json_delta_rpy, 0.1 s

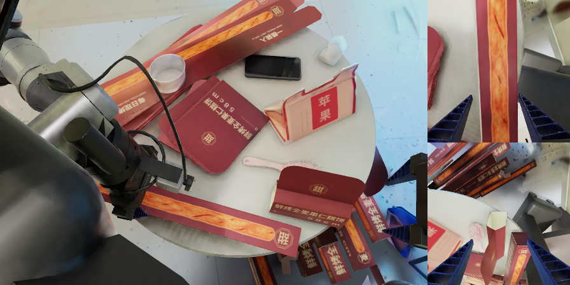R 386 -410 142, -5 25 -97, -92 -39 -5, 85. L 166 -31 80, 8 -29 -95, -94 -33 2, 74. Camera 70 -250 765, 35 25 -90, 57 -82 0

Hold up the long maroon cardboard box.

{"right": {"grip": 0.82}, "left": {"position": {"x": 2.2, "y": -1.0, "z": -8.1}, "rotation": {"roll": 0.6, "pitch": -1.1, "yaw": 0.1}, "grip": 0.70}}
